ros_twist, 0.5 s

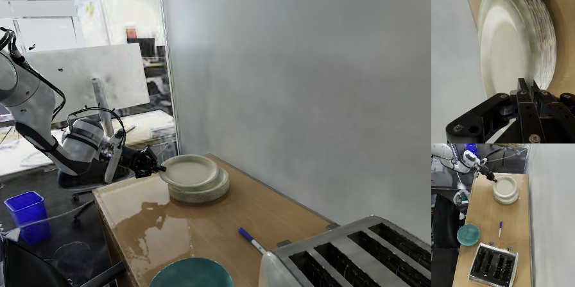R 670 384 81, 71 -53 -46, -31 35 -88, 8. Camera 263 -455 525, 58 73 -36, 77 -64 -6

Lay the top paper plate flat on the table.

twist: {linear: {x: -0.001, y: 0.001, z: 0.017}, angular: {x: 0.00, y: 0.00, z: 0.00}}
gripper: {position: 0.000}
